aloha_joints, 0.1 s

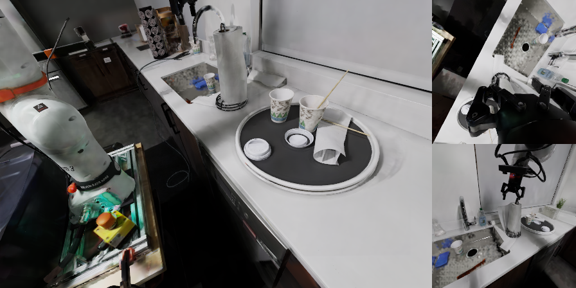R joints 31 4 2 -95 5 108 84, 511 360 368, 6 15 -99, 79 60 14, 87. Camera 266 -511 477, 20 71 -68, 90 -41 -15
[0.546, 0.069, 0.039, -1.660, 0.082, 1.879, 1.474, 1.00]

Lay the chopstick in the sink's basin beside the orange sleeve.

[0.511, -0.051, 0.011, -1.736, -0.014, 1.837, 1.350, 1.00]
